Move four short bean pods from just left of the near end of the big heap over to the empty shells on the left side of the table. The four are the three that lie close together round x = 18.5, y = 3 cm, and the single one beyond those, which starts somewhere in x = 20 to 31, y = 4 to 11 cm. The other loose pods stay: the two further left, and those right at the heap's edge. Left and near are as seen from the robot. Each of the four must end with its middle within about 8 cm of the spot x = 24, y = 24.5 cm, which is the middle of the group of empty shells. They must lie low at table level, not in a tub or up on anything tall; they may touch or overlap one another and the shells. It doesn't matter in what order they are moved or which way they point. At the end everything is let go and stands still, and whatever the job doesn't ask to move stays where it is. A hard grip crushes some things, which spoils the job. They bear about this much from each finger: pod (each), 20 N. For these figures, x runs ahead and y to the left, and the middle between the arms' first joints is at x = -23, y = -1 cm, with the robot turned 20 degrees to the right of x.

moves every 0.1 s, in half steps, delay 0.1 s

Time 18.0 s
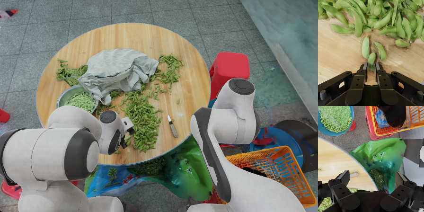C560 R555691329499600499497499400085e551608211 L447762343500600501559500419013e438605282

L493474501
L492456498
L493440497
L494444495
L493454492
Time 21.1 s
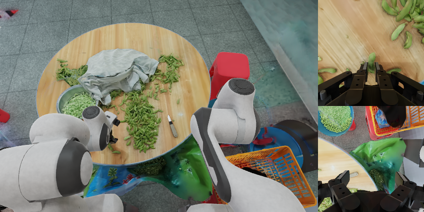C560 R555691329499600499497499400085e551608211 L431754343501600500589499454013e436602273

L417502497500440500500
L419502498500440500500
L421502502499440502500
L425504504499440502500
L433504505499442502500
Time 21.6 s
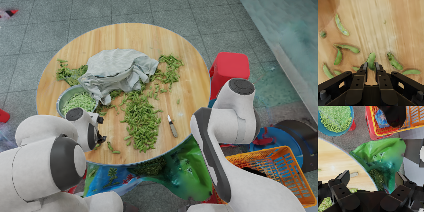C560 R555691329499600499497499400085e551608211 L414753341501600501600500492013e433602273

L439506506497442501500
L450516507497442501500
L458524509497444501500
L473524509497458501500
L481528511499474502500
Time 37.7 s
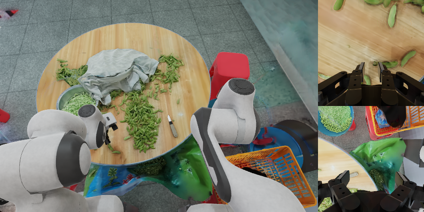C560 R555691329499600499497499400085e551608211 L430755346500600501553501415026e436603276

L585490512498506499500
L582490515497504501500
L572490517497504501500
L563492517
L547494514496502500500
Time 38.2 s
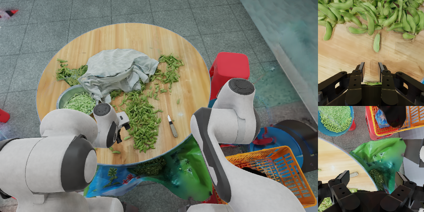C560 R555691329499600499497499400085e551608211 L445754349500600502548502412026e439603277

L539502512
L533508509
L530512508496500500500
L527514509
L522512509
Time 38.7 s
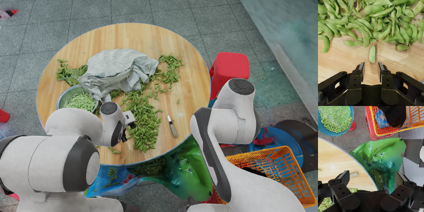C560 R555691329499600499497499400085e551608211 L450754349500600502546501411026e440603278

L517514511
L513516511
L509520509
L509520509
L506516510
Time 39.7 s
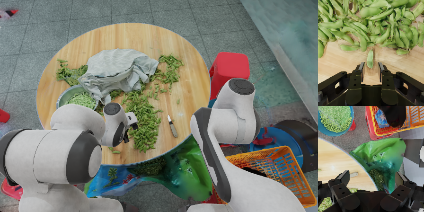C560 R555691329499600499497499400085e551608211 L452757350500600501546500411026e440605282

L504504506
L504502502
hold
hold
hold
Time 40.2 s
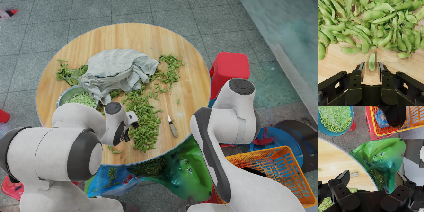C560 R555691329499600499497499400085e551608211 L452758351500600500547500412026e440605283

L496498498
L496498498
L496498498
L496498498
hold
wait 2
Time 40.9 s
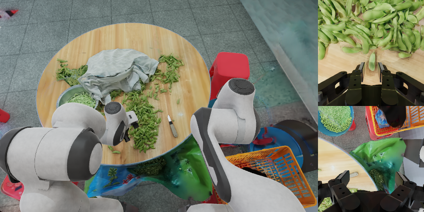C560 R555691329499600499497499400085e551608211 L452758351500600500548500412026e440605283

hold
L501508498
L500518500
L500524500
L499528502
L500526504
L500522509
L499516511
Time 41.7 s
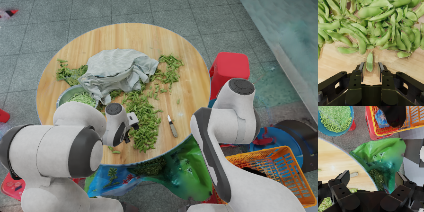C560 R555691329499600499497499400085e551608211 L452760349500600499546499411026e440606285

L499512511
L499510511
L499508511
L499508511503498499488
L501506507503500499488
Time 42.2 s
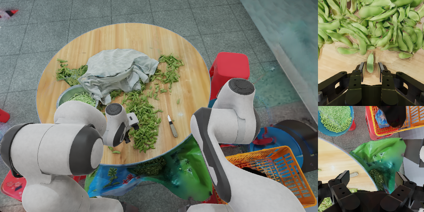C560 R555691329499600499497499400085e551608211 L452761350500600499547500412023e440607286

L502506505500500500491
L504504502
L504502502
L504502502
L502488501
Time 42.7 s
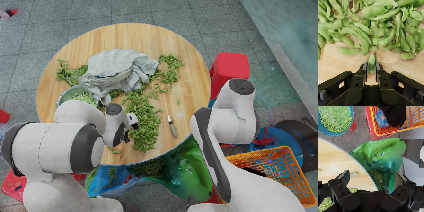C560 R555691329499600499497499400085e551608211 L452762351500600500547500412014e440607287

L501474498
L501456498
L501438498
L502442492
L499450488
L497464483
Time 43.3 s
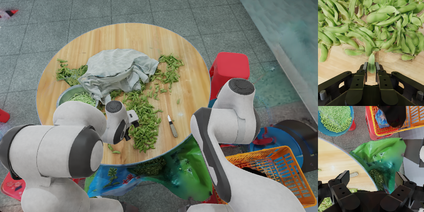C560 R555691329499600499497499400085e551608211 L453758353500600501548501412014e440606285

L496474480
L495480478
L495480478
L495480482
L494484486
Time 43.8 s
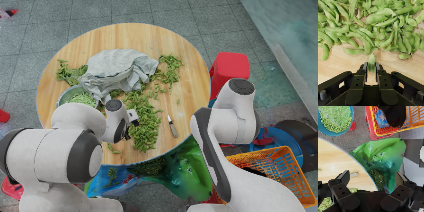C560 R555691329499600499497499400085e551608211 L453755352500600499547499412014e440605281

L494488490
L495496496
hold
L502504501
L503506504
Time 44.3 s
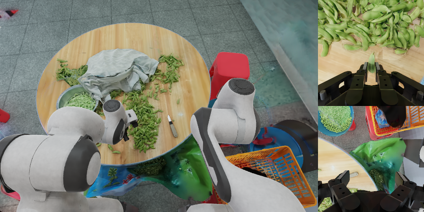C560 R555691329499600499497499400085e551608211 L452753350500600500547500412014e440603278

L503504504
L503504504
L503504504
L503504504
L502504505
L502504505
L487504498
L475504492
L450504480
L425504466
L410502456
L403496453
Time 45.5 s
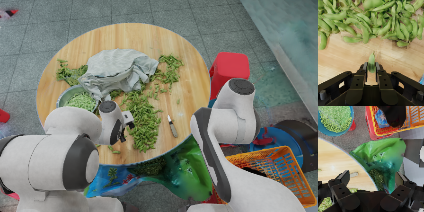C560 R555691329499600499497499400085e551608211 L446755348500600498547498412014e439603278

L415490456
L416486457506502501500
L417484455506502501500
L419484456506502501500
L415486454506502501500
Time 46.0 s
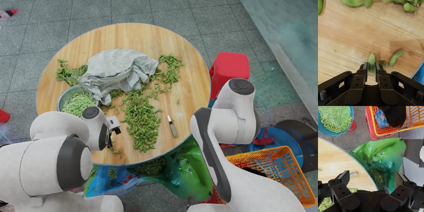C560 R555691329499600499497499400085e551608211 L430756340501600497547497412014e436602274

L414486454506502501500
L423488458506500501500
L423488458506500501500
L428488461506502501500
L442488468505502503500
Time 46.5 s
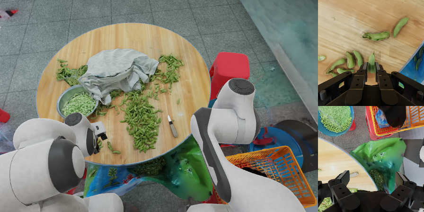C560 R555691329499600499497499400085e551608211 L413756333501600497548497412014e432601270

L451496474505502503500
L461504479505502503500
L468506482505504503500
L477516487505504503500
L486522493
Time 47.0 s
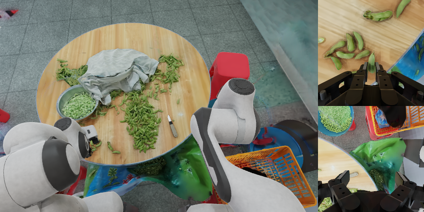C560 R555691329499600499497499400085e551608211 L406756329501600498548498412014e431601269

L491526496
L495528497
L495522497
L496520500
L496520503
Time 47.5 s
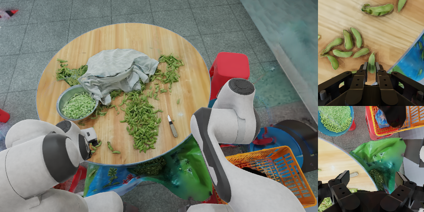C560 R555691329499600499497499400085e551608211 L405759328501600499547499412014e429602273

L499516502
L502514501
L503510504
L503506504
L502504505
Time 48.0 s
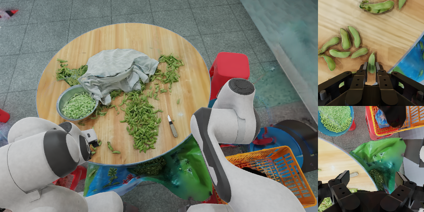C560 R555691329499600499497499400085e551608211 L405761328501600499547499412014e429603276

L502502505
L502502505
L503502504
L504502502
hold
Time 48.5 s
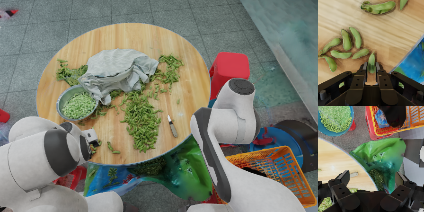C560 R555691329499600499497499400085e551608211 L405762328500600500547500412014e428603276

hold
hold
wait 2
L498498499500500500506
L498498499500500500506
L503480495500500500505
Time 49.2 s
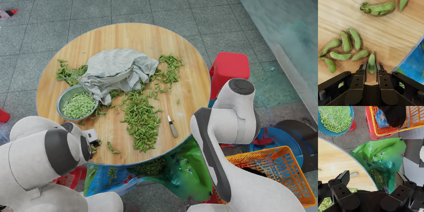C560 R555691329499600499497499400085e551608211 L406762328500600500547500411020e429603276

L508464493
L508430493500500500540
L508398493498500499540
L508368493500498500540
L503348493502496501540
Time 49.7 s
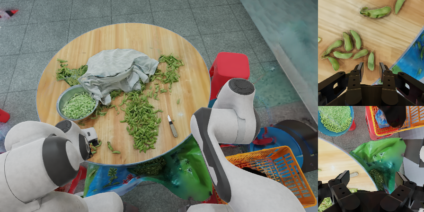C560 R555691329499600499497499400085e551608211 L406754329501600499545499411040e432601266

L501354489501496503540
L498368486500496504536
L495410482500496504526
L493446483499494506517
L491474482497494505507
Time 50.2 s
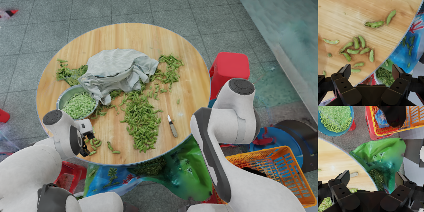C560 R555691329499600499497499400085e551608211 L408735330502600502545500411081e438600243

L489490481496494505500
L489494481494496504500
L488494483494496504500
L491492487496496505500
L495490493
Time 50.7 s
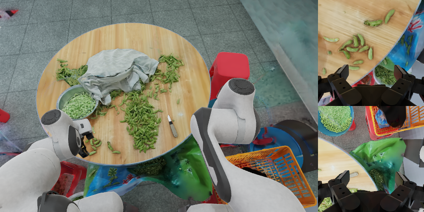C560 R555691329499600499497499400085e551608211 L407734328501600500546499411085e439600240

L496492498
L500494500
hold
hold
hold
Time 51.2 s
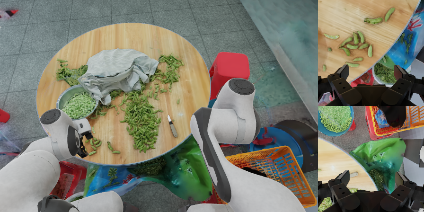C560 R555691329499600499497499400085e551608211 L407732328500600500547500412085e440601238

hold
hold
hold
hold
hold
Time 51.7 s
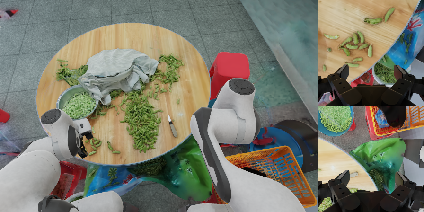C560 R555691329499600499497499400085e551608211 L407732327500600500547500412085e440601238

hold
hold
hold
hold
hold
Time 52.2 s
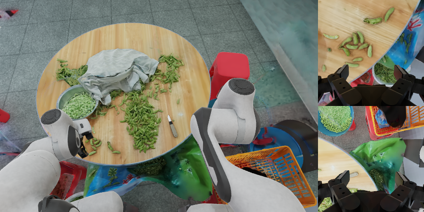C560 R555691329499600499497499400085e551608211 L407732327500600500547500412085e440601238

hold
hold
hold
hold
hold
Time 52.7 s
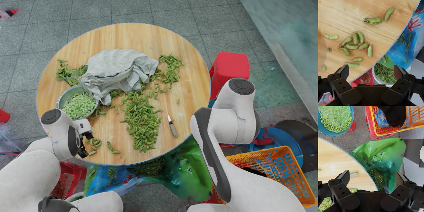C560 R555691329499600499497499400085e551608211 L407732327500600500547500412085e440601238

done
